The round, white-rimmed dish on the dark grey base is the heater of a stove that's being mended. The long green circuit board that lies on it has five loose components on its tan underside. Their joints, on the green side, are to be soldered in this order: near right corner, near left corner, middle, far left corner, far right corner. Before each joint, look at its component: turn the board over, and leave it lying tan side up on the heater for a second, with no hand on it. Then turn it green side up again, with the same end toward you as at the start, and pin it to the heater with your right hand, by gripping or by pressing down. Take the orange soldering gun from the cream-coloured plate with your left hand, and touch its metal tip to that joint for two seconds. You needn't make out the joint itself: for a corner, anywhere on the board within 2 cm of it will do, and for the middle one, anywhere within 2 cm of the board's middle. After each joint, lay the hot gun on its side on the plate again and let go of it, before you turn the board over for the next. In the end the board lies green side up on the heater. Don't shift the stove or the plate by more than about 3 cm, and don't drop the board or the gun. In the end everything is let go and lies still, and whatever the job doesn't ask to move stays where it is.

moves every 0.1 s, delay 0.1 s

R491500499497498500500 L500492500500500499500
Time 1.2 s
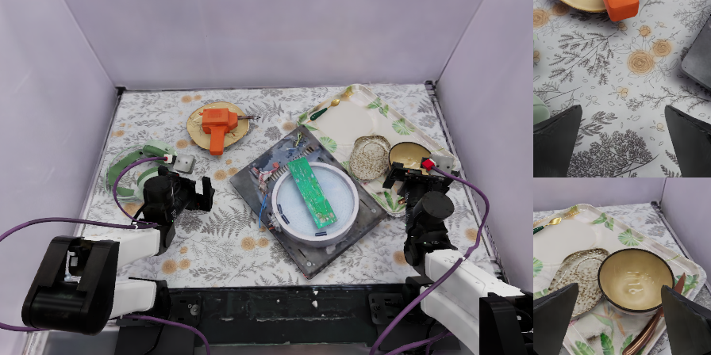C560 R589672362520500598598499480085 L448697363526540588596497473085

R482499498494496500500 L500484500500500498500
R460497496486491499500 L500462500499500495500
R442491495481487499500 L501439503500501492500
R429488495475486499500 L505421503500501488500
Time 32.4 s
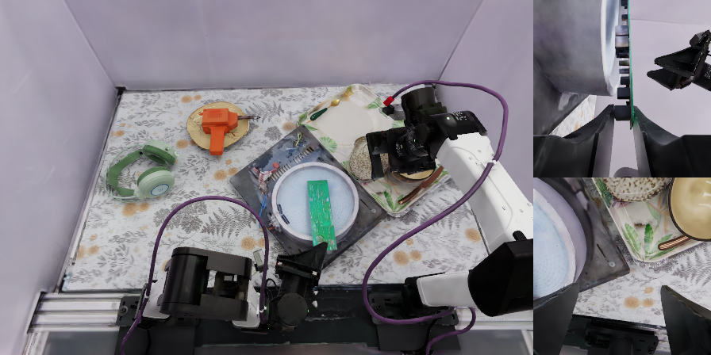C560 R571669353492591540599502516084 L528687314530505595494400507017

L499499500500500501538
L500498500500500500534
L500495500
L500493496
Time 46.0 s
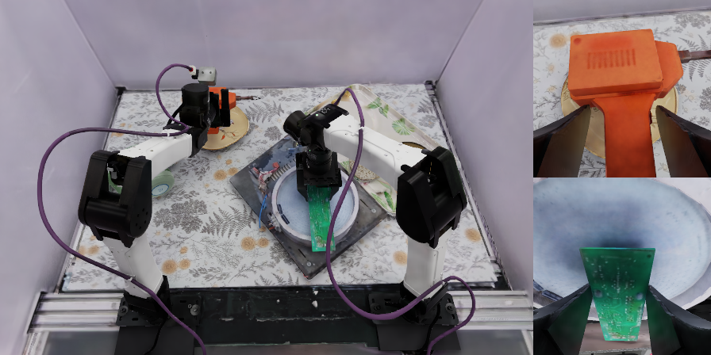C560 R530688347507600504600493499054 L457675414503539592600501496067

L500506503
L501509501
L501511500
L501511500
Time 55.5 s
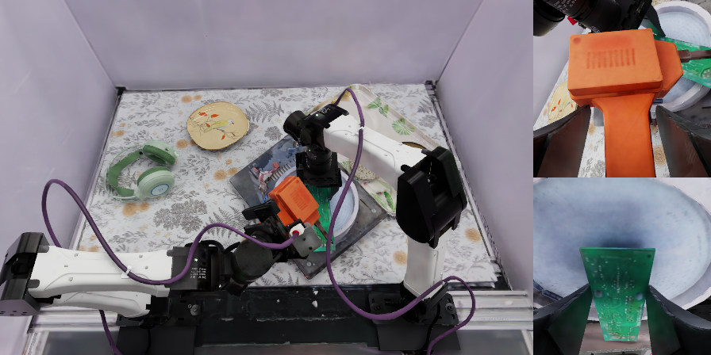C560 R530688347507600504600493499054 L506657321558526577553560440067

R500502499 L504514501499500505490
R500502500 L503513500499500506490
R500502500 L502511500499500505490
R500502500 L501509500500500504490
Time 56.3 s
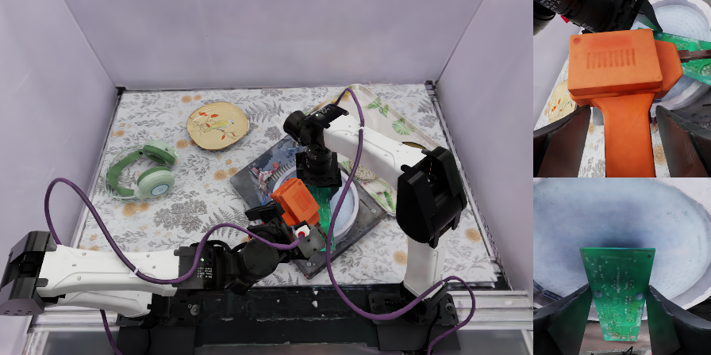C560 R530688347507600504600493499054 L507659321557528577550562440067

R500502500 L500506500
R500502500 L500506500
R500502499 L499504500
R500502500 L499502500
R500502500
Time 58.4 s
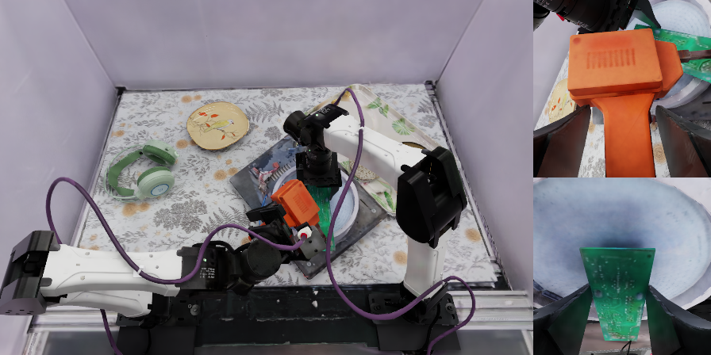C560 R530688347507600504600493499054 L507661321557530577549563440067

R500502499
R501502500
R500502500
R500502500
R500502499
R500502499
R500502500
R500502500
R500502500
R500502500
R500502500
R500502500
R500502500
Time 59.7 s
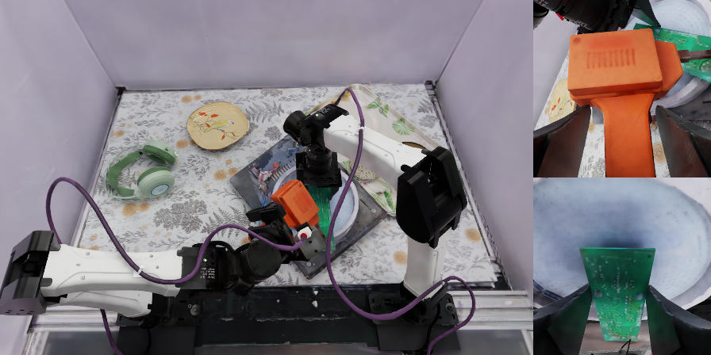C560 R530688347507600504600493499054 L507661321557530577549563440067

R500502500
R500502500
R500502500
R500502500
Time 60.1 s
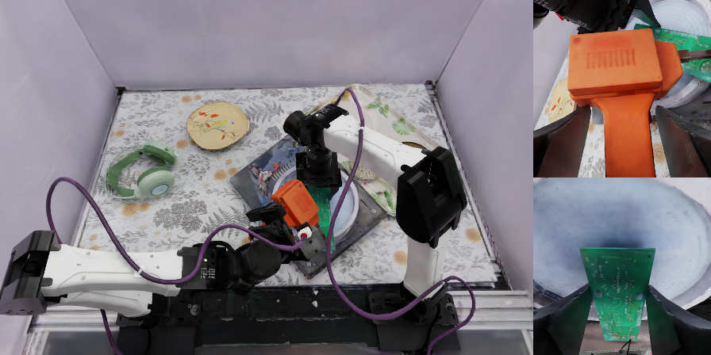C560 R530688347507600504600493499054 L507661321557530577549563440067

R500502499
R500502500
R500502500
R500502500
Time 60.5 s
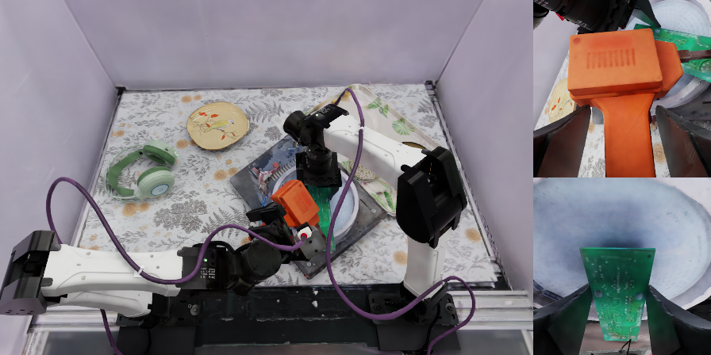C560 R530688347507600504600493499054 L507661321557530577549563440067

R500502500
R500502500
R500502499
R500502499
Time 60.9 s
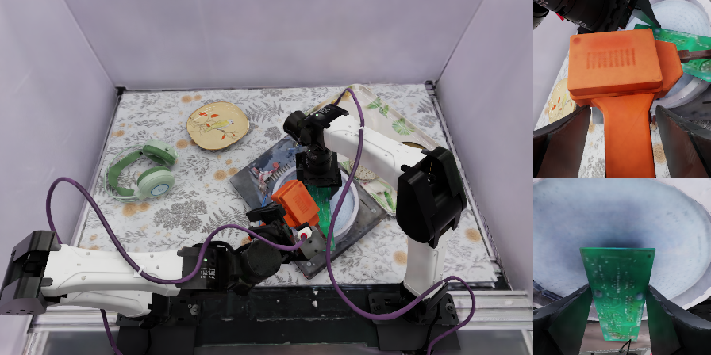C560 R530688347507600504600493499054 L507661321557529577549563440067

R500502500
R500502500
R500502500
R500502500
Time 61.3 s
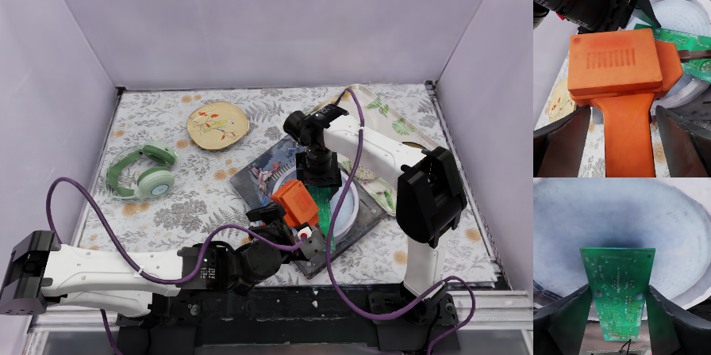C560 R530688347507600504600493499054 L507661321557529577549563440067

R500502499
R500502499
R500502500
R500502500
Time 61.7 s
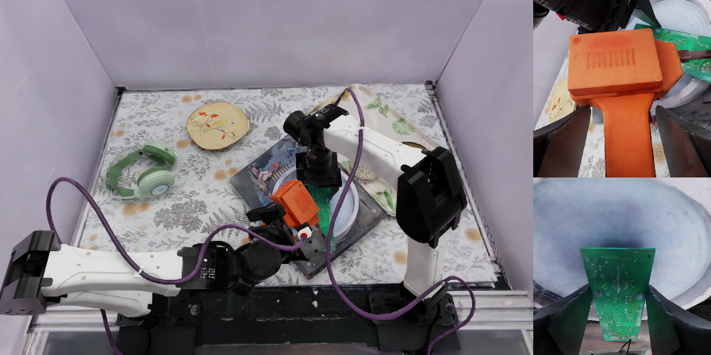C560 R530688347507600504600493499054 L507661321557529577549563440067

R500502500
R500502499 L500501500500500501490
R500502500 L500502500
R500502499 L500502500
R500502500 L500502500
R500502499 L500502500
R500502500 L500502500
R500502500 L500502500
R500502499 L500502500
R500502500 L499502499
R500502500 L499502499
R500502500 L499502499
R500502500 L499502500
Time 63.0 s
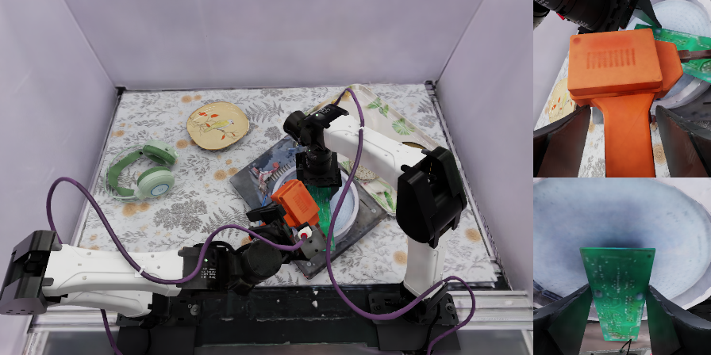C560 R530688347507600504600493499054 L507661321556529577549563440067

R500502500 L499502500
R500502499 L499502500
R500502499 L499502500
R500502500 L499502500
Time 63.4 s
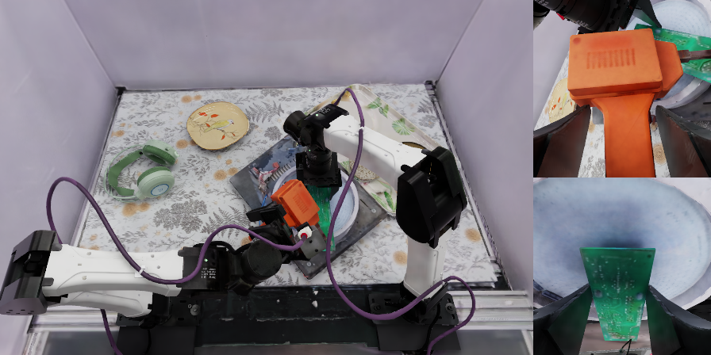C560 R530688347507600504600493499054 L507661321556529577549563440067

R500502500
R500502500
R500502500
R500502500
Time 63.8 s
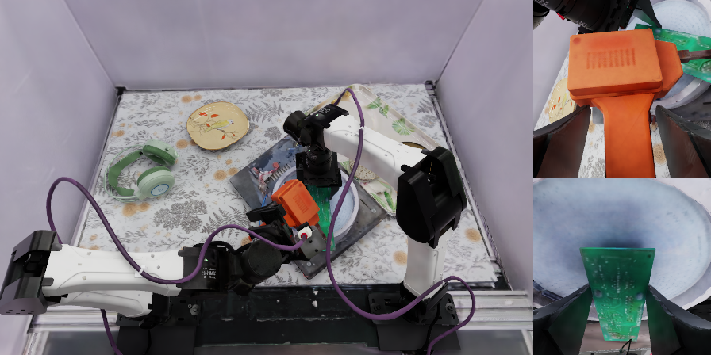C560 R530688347507600504600493499054 L507661321556529577549563440067

R500502500
R500502500
R500502500
R500502499
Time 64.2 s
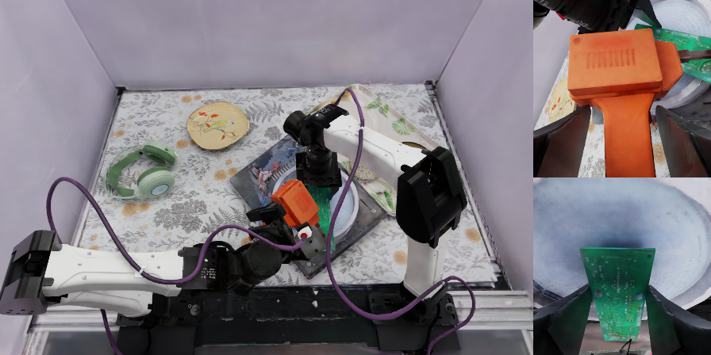C560 R530688347507600504600493499054 L507661321556529577550563440067

R500502500
R500502500
R500502500
R500502500
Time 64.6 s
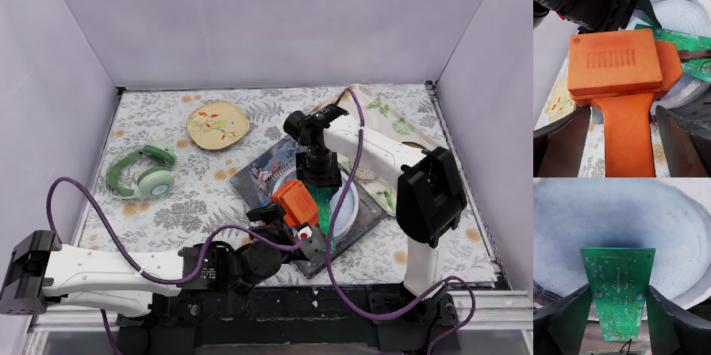C560 R530688347507600504600493499054 L507661321556529577550563440067

R500502499
R500502500
R500502500 L497495499500500499490
R500502500 L495489499500500497490
R500502499 L487472498501500490490
R500502499 L479455499501500483490
R500502500 L467438505501496480490
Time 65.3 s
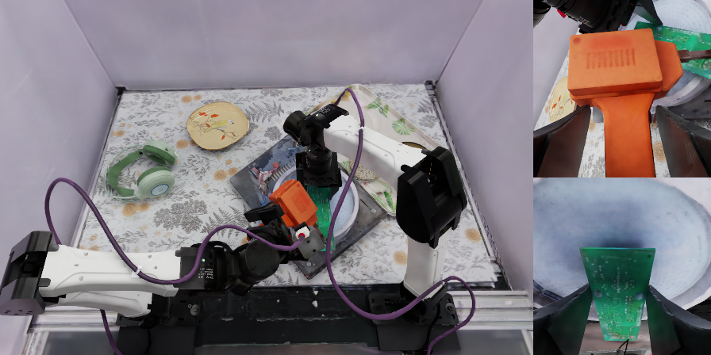C560 R530688347507600504600493499054 L504660321556529577550563440067

R500502500 L460423513501493477490
R500502500 L452427526498486484490
R500502499 L446434538496481491490
R500500499 L448448548492477489490
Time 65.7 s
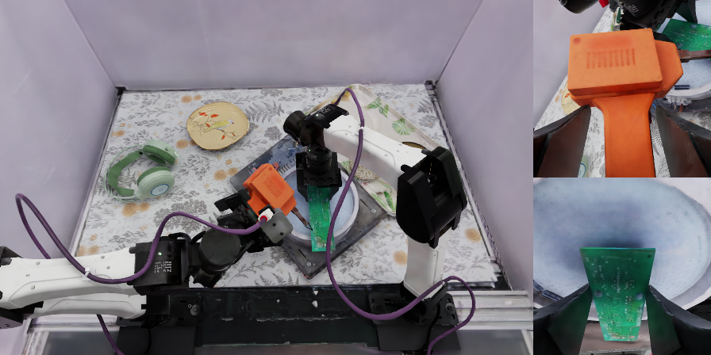C560 R530688347507600504600493499054 L488646328548524584562559448067

R500498500 L450464552489476486490
R500498500 L461481557489478480490
R500499500 L473488562490480476490
R500499500 L490488568494485472490
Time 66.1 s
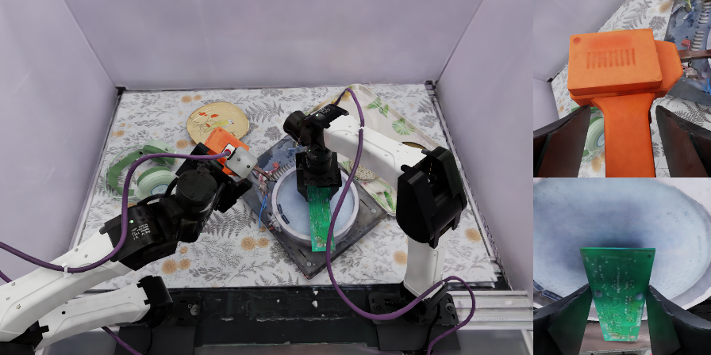C560 R530688347507600504600493499054 L467645346518534592579551466067

R500499500 L502482573499488469490
R500499500 L510472579506490467490
R500499500 L514462585512491465490
R500499499 L514461588518492465490
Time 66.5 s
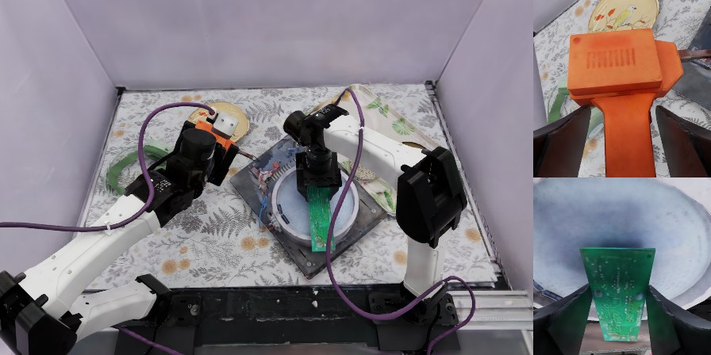C560 R530688347507600504600493499054 L460658365503548587590538476067

R500499500 L512463590523492466490
R500499500 L510471587527494468490
L510477585529496470490
L510477580532498472490
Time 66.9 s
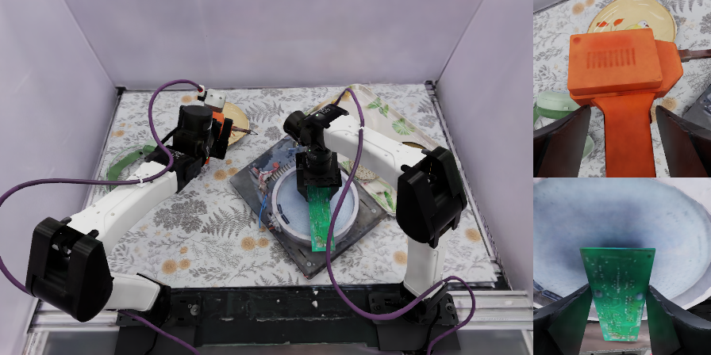C560 R530688347507600504600493499054 L456667386498546589597523490067

L510478575533500473490
L510476566531501476490
L510471560531502478490
L511461553530502480490
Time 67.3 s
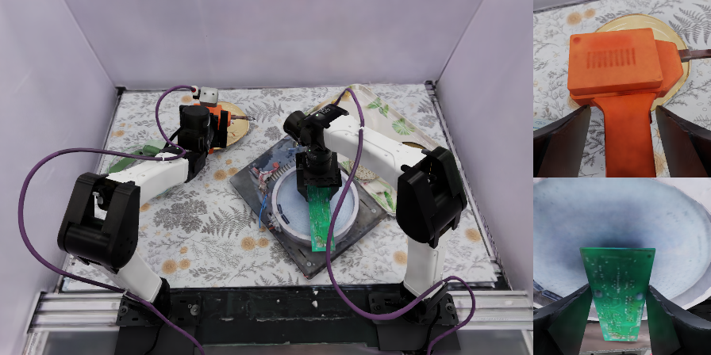C560 R530688347507600504600493499054 L454681401497540592599513497067

L512453548530503481490
L513445540529503482490
L514440536528504484490
L515435531527504485490
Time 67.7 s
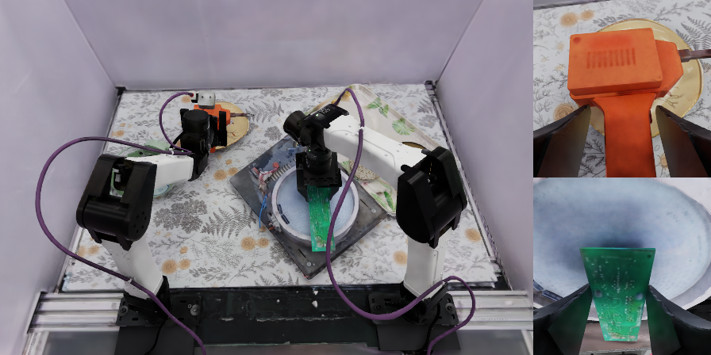C560 R530688347507600504600493499054 L452687407497535593600508500067

L516433528526504487490
L515433525525504487490
L514435524524504488490
L514437523523504488490
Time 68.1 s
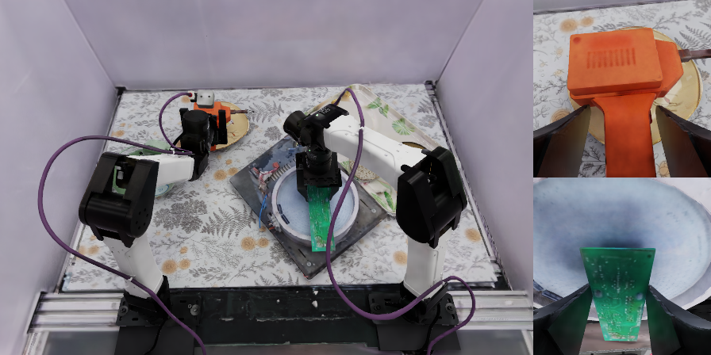C560 R530688347507600504600493499054 L453686408498532595600506500067

L514438523522504489490
L513439522522504490490
L511442521520503491490
L508449517518502493490
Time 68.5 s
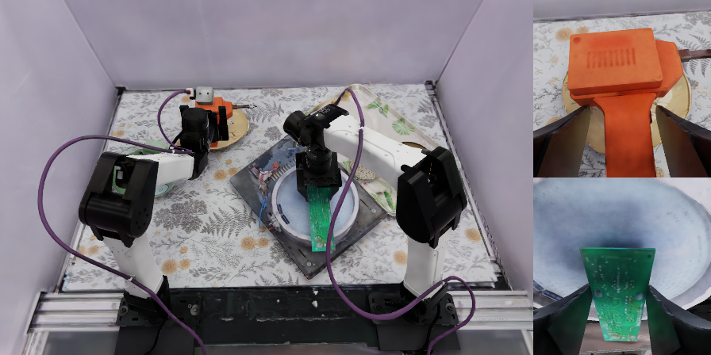C560 R530688347507600504600493499054 L455681411502527596600500498067

L504460512515501495490
L501472506511501497490
L499482502507500499490
L499487501505500500490
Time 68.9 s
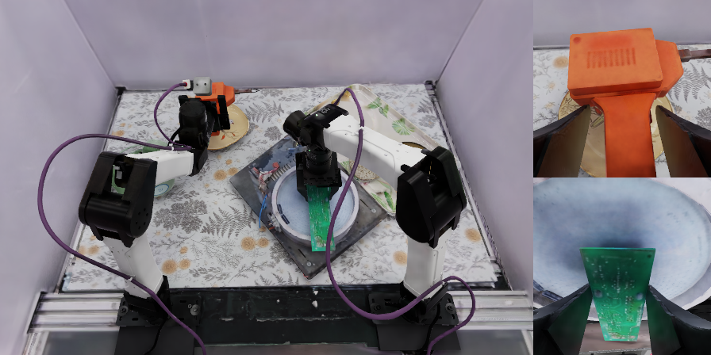C560 R529688347507600504600493499054 L456674414504517598600496497067

L500489500504500500490
L500498500502500500490
L500506501500500501490
L501523502497500502490
L501539502494500503490
L501555502490500503490
L500570501487500504490
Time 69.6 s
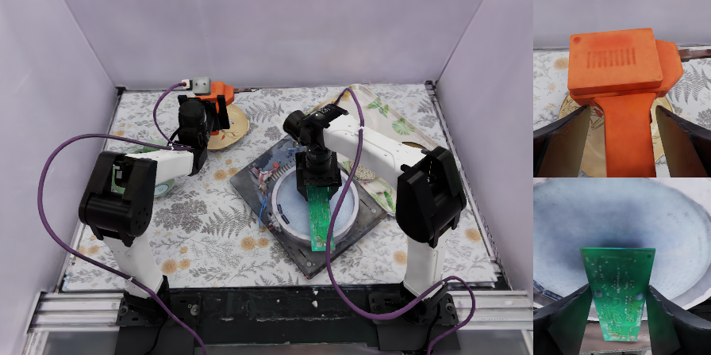C560 R529688347507600504600493499054 L456676415504518598600496497067

L500575498485500505490
L499570496486500504490
L499557495488500504490
L499548495490500503490
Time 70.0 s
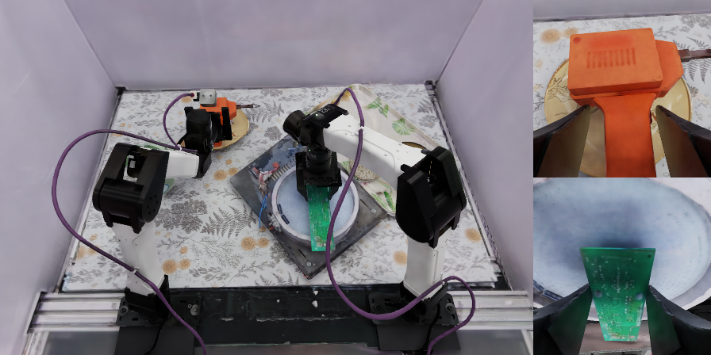C560 R529688347507600504600493499054 L456692415503529596600499497067

L499540495492500503490
L499535495493500503490
L499531495494500503490
L499527496495500502490
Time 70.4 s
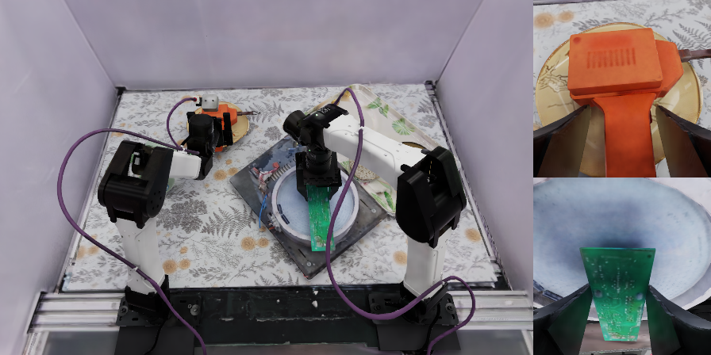C560 R529688347507600504600493499054 L456696414503532595600499497067

L499525496495500502490
L499524496495500502490
L499525496495500502490
L500525496495500502490
L499523496495500502490
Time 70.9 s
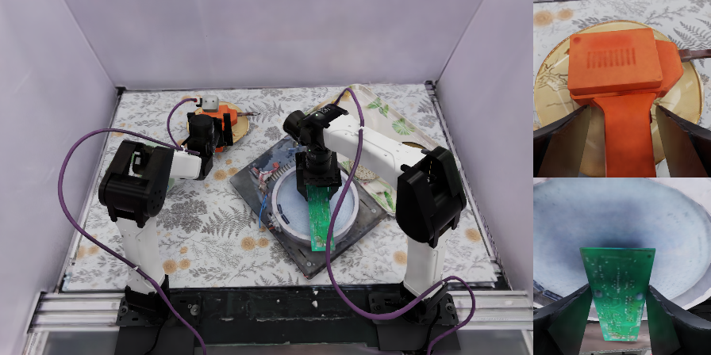C560 R529688347507600504600493499054 L456698414503533594600500497067

L499516496497500502490
L500512496497500501490
L499512495496500501490
L499512495496500501490
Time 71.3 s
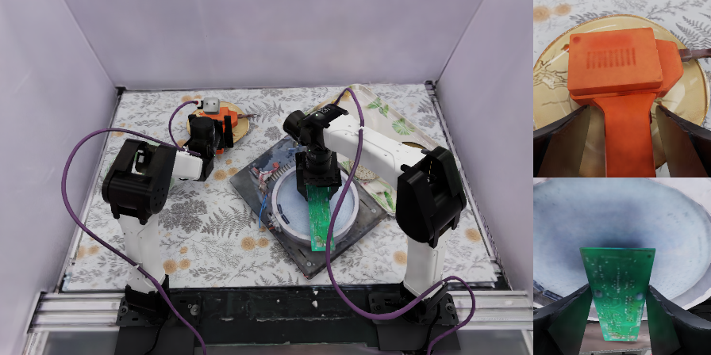C560 R529688347507600504600493499054 L456699415503532595600500497067

L499511495496500501490
L499511495496500501490
R500498500500500500532 L499511488495500502514
R500497500500500500532 L500511481494501502514
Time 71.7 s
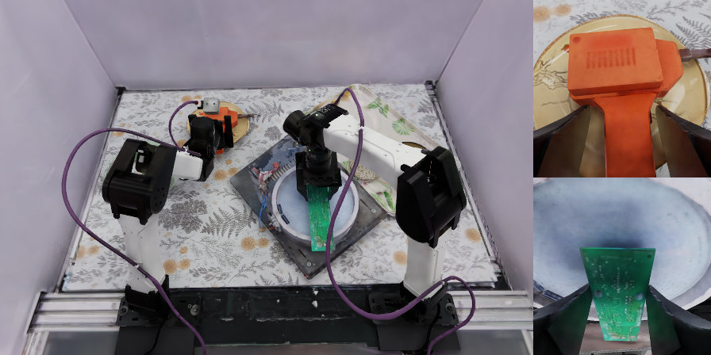C560 R529688347507600504600493499056 L456699415503532595600500497067

R500486500500500500527 L499508475494501502513
R501475498 L497511468491500503500
R514458499502498500500 L497505471489500503500
R527446499504497500500 L498501477487501504500
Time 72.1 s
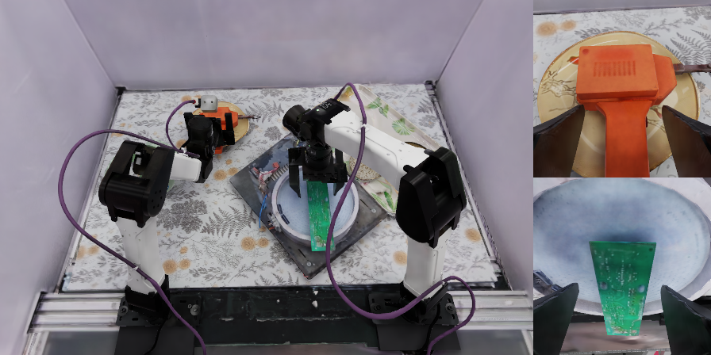C560 R528682349505600507600495499084 L456691414503524597600498497079

R553456500509494501500 L497498478485501504500
R574465504515492503500 L496497477483501505500
R588478506519489503500 L504488461482501498500
R589490510521487503500 L511482446481501492500
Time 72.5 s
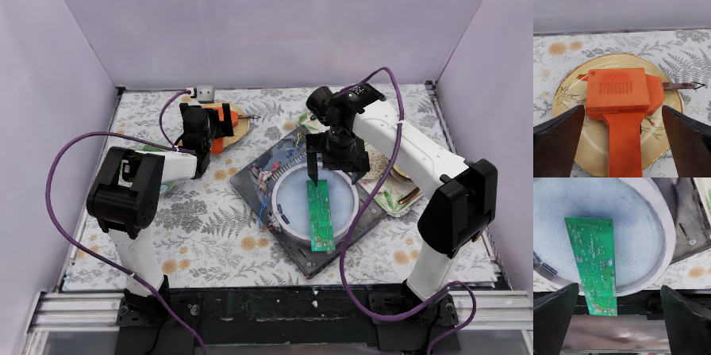C560 R546670348501599516600499499084 L456679414503521598600497497079

R575497517521484503500 L524492424480502482500
R564502520520483502500 L535509409478503475500
R543503518516483502500 L539535399474503471500
R527503515513484502500 L540549399471503470500
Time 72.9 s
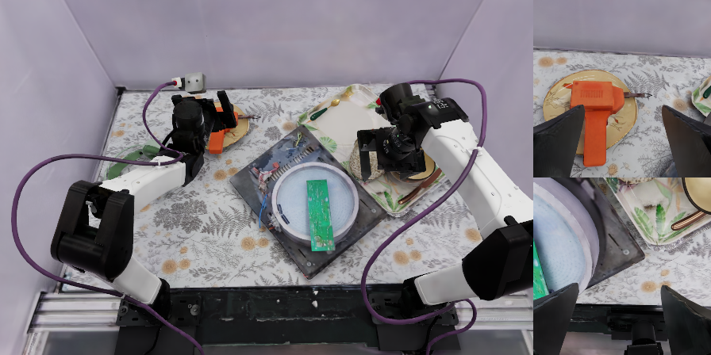C560 R570668351499594534600500504084 L466658396513514598596473491079

R510503511509487502500 L537548402472502470500
R501504508505489502500 L535542404474500470500
R498505504503492502500 L533540407475499470500
R498505502502494502500 L532542410475498471500
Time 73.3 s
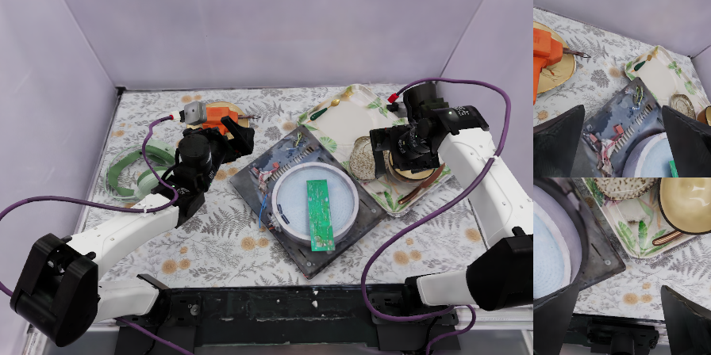C560 R573667353495592539599500512084 L482653369528512595578439485079

R498505502502496502500 L532551415475497473500
R499506502502496501500 L531559419475496475500
R499505501502497501500 L531564424477494477500
R499502501 L530563430480493477500
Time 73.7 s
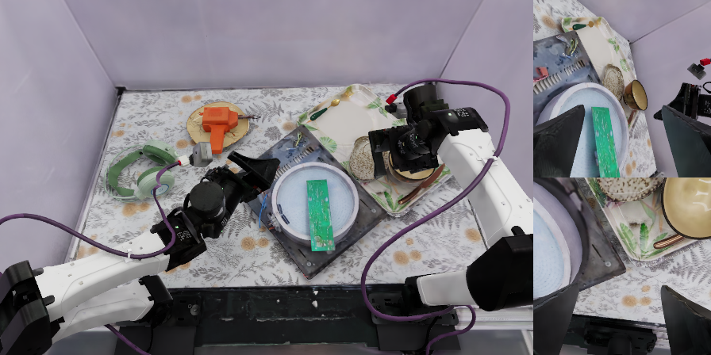C560 R573669354494592539599501515084 L500653342541510590547413488079

L529555435484490477500
R500498501 L528551439486489477500
L528548441489488477500
L526543443492488476500
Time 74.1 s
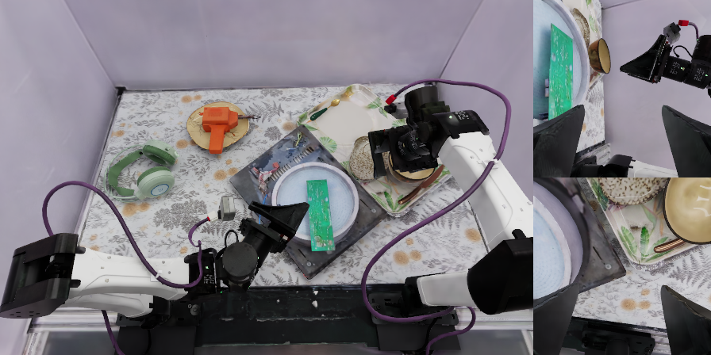C560 R573669354492591541599501516084 L516660317547508588515401501079

L524547457494488481500
L524546469496489483500
L517549488498491491500
L511556499500493499500
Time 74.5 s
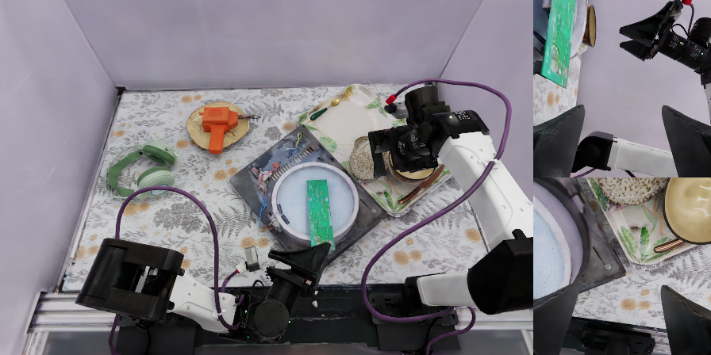C560 R573669354492591541599501516084 L528670304542502591489401507079

L503555506501496506500
L501551508502498510500
L499544508502499513500
L498540508503499515500
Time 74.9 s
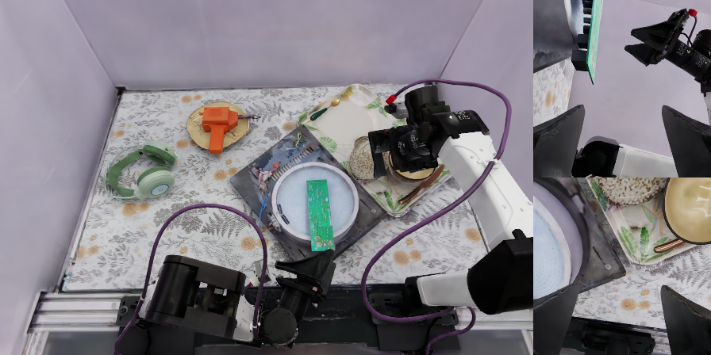C560 R573669354492591541599501516084 L531679305539500592481402508079

L497534505503500516500
L497531503503500516500
L496528502503501516500
L496526502503501515500
